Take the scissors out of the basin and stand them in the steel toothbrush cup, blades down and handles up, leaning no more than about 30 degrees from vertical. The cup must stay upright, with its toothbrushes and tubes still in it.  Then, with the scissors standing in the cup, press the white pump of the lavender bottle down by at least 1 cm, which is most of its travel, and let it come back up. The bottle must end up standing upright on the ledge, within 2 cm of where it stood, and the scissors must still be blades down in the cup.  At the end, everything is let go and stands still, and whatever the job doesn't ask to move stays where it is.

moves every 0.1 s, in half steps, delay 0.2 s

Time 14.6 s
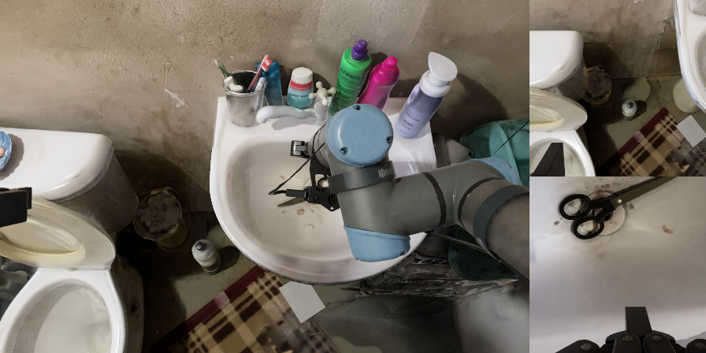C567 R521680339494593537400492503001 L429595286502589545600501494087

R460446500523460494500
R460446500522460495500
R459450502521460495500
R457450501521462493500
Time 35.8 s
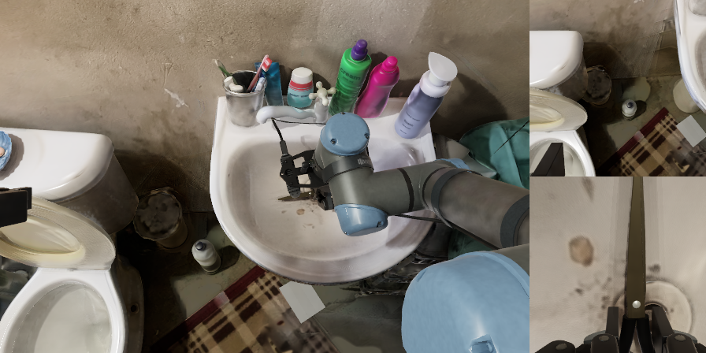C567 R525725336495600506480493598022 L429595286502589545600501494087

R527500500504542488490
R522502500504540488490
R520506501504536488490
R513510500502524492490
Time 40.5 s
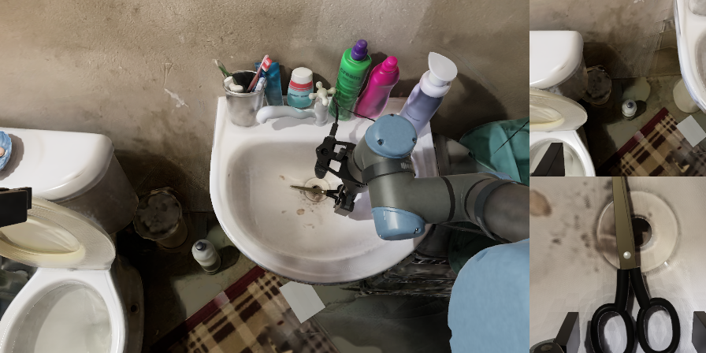C567 R539724335489599506532498595071 L429595286502589545600501494087

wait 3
R502504501
R502508501499498502500
R502508501
R500510500
R500510500497500501500
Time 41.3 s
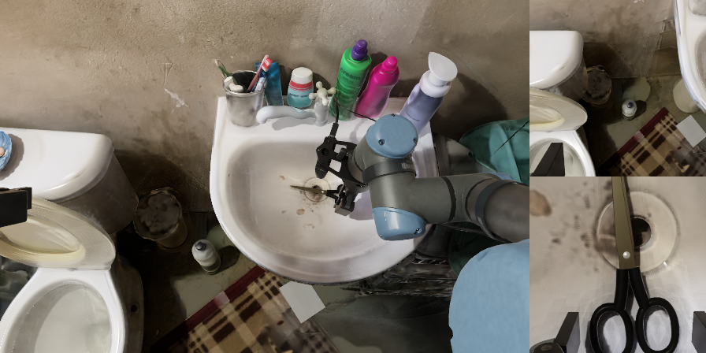C567 R539724335488599506531498595071 L429595286502589545600501494087

R500510500
R502508501
R502508501
R502508501
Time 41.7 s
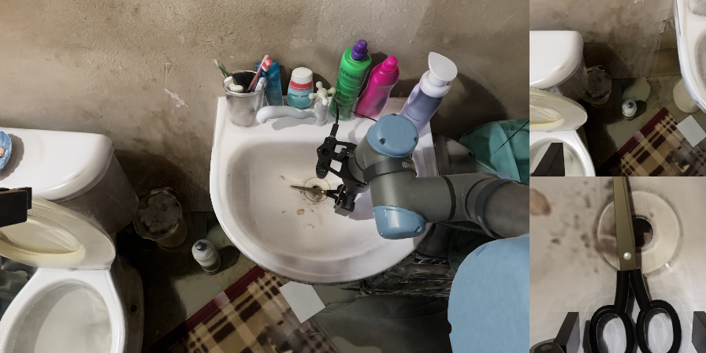C567 R539725335488599505531499595071 L429595286502589545600501494087

R500508500
R500508500
R501508498
R500508500
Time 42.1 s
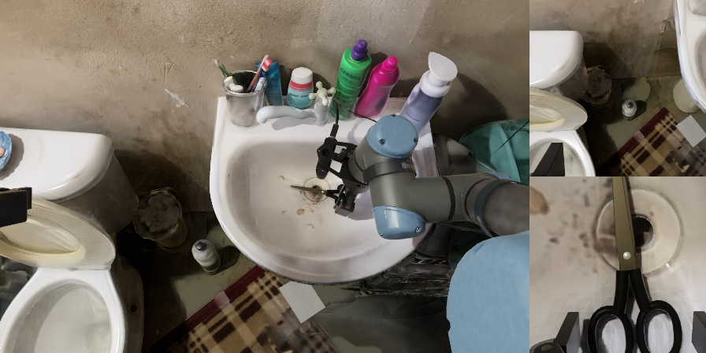C567 R539726335488599505531499595071 L429595286502589545600501494087

R500508500
R501510498
R503508499
R503510499
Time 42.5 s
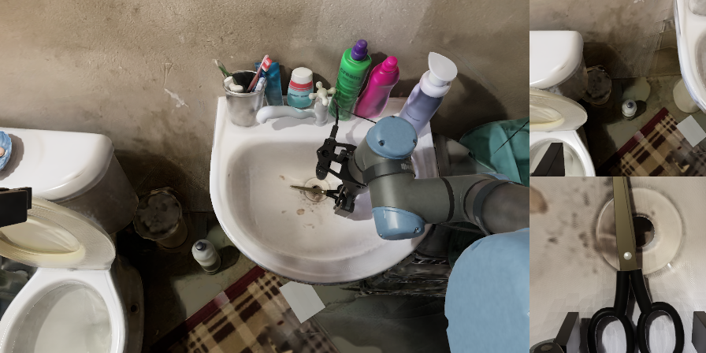C567 R539727335488599505531499595071 L429595286502589545600501494087

R501508498
R501506498498498499460
R500504500498498499460
R500502500498498499460
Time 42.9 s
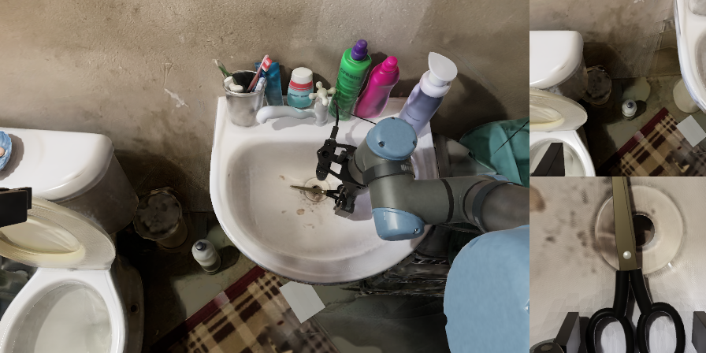C567 R539727335488599505531499595070 L429595286502589545600501494087

R500504500500500500460
R501502498500500500460
R501502498500500500460
hold
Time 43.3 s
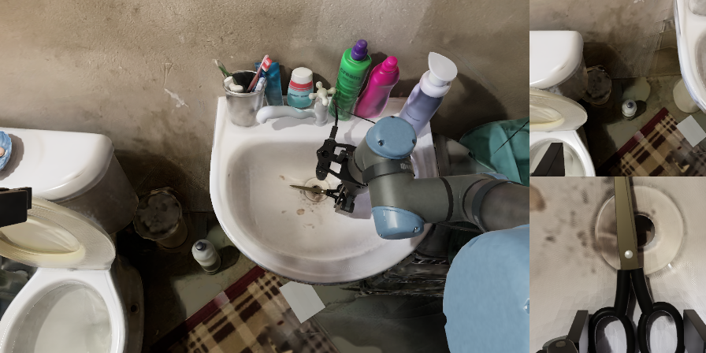C567 R539727335488599505530499595060 L429595286502589545600501494087

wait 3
R501488498
R501474498
R498448499504492497490
R496434503509484495490
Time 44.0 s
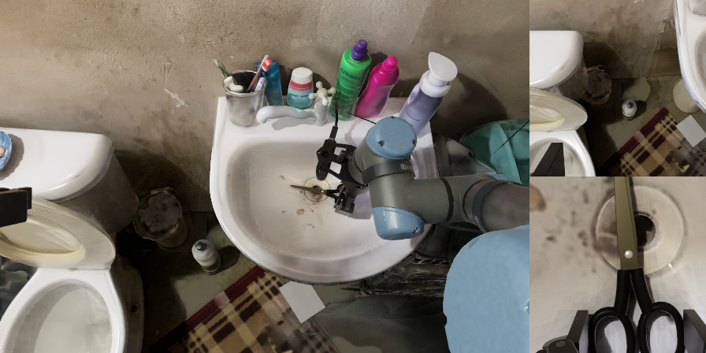C567 R539727335488599505530499595060 L429595286502589545600501494087

R494424504515472492490
R493426505517464488490
R490426506520460487490
R488428507520460487490
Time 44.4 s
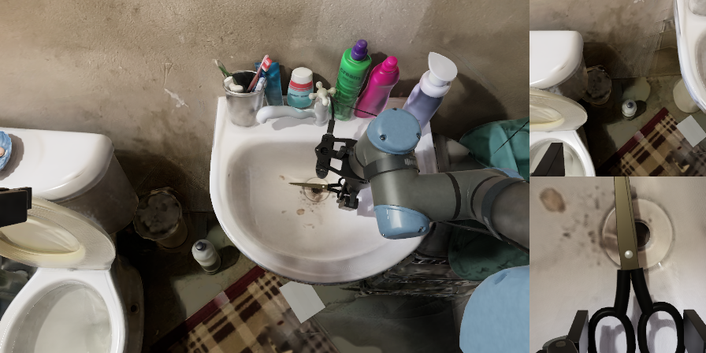C567 R538715335490599509518492598060 L429595286502589545600501494087

R486428506519462489490
R483430507519462489490
R483430507519462489490
R480434508520462487490
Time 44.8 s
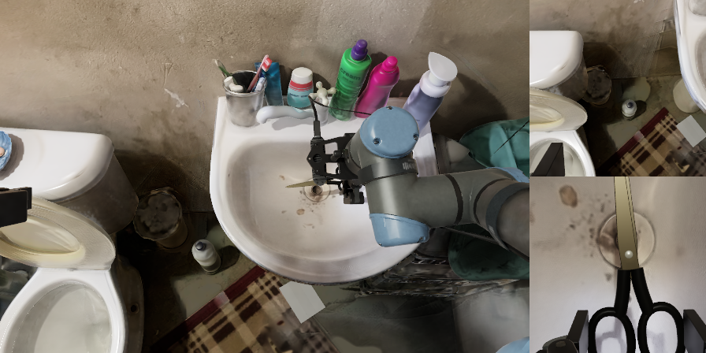C567 R536703336494598519493480598060 L429595286502589545600501494087

R478434509520460487490
R476436508521460488490
R476438508521460490490
R475440510519462489490
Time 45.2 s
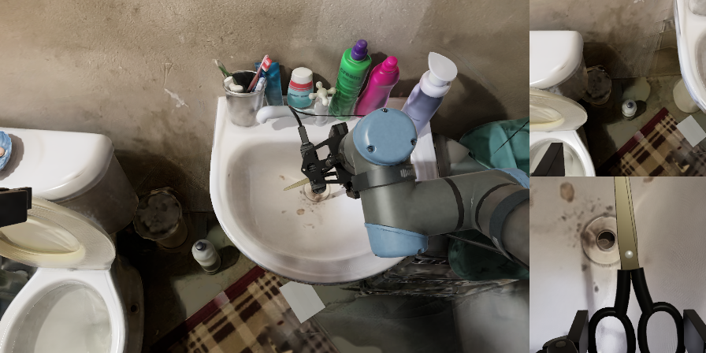C567 R532691338496595530468470590060 L429595286502589545600501494087

R472442511519462489490
R471440510520462487490
R471442510520462487490
R469444509520462487490
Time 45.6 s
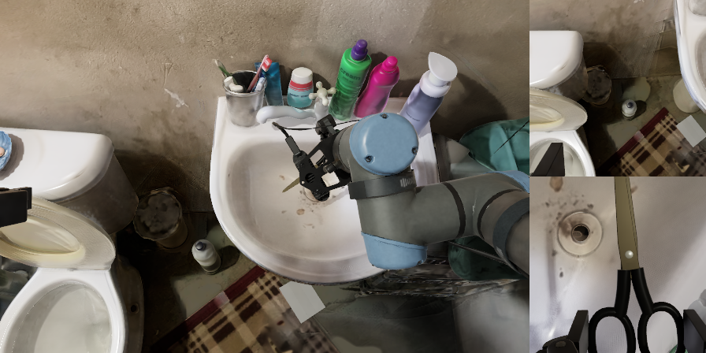C567 R528681339493591540445463575060 L429595286502589545600501494087

R468448511519462489490
R466450510519460489490
R466452510520460487490
R465450512521460488490
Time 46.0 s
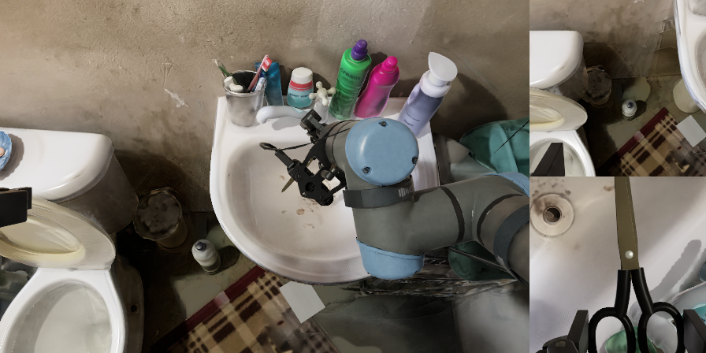C567 R522671341489586549426460554060 L429595286502589545600501494087

R463452511521462490490
R463454511519462489490
R463456511520462487490
R463456511520462487490
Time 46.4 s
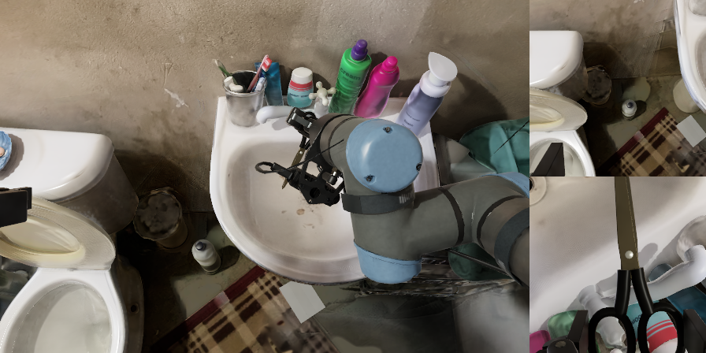C567 R516663343482581556413460529060 L429595286502589545600501494087

R463456511521462490490
R463458511519460489490
R463458511520460487490
R465460512520462487490
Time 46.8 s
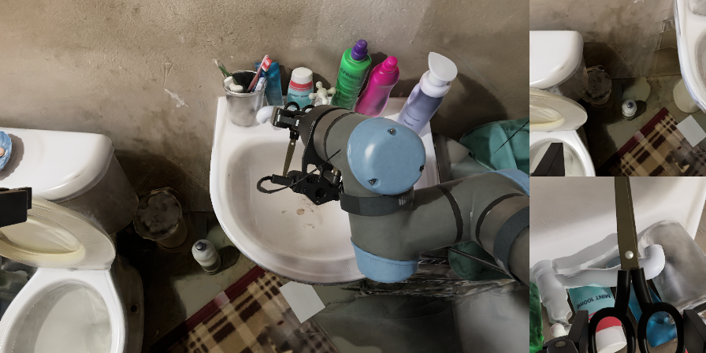C567 R509656345473575560406465502060 L429595286502589545600501494087

R463462511521462488490
R462464513521462490490
R465468512519460489490
R465468512519462489490
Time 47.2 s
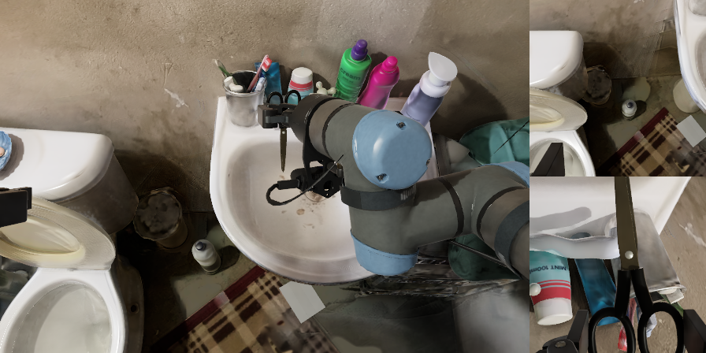C567 R502649347464570561407474475060 L429595286502589545600501494087

R466470510520462487490
R465472512520462487490
R471476510516466490490
R476482508513472491490
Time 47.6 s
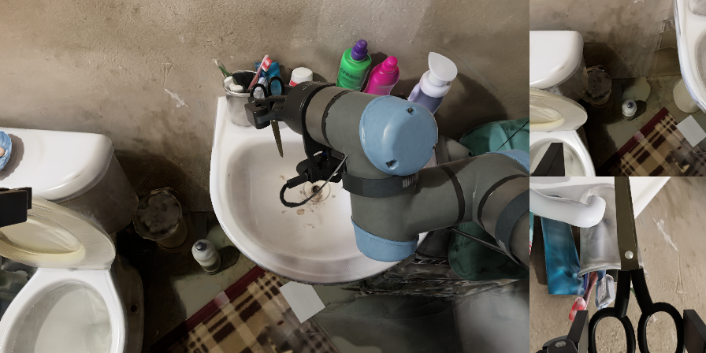C567 R496644348454566560415485450060 L429595286502589545600501494087

R487488503509486495490
R496494503504494497490
hold
hold
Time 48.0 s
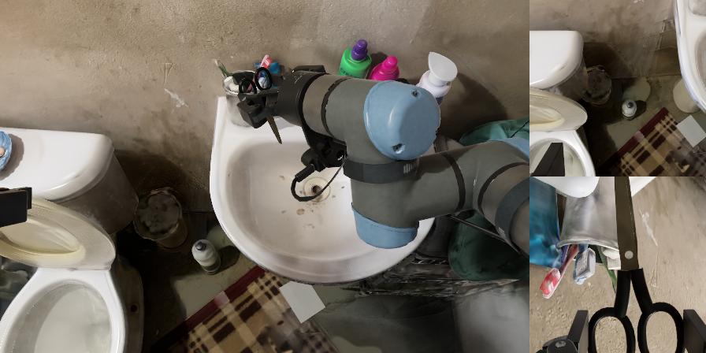C567 R492641349448563557423493437060 L429595286502589545600501494087

hold
hold
R498492504505502503490
R495490506508504506490
R488482514518510513490
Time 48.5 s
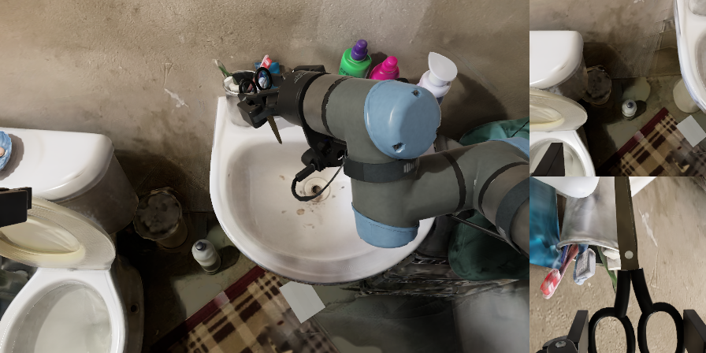C567 R492641350448563557423493437060 L429595286502589545600501494087

R482478518525512517490
R480470522530516520490
R480468522530516520490
R480468523532516520490
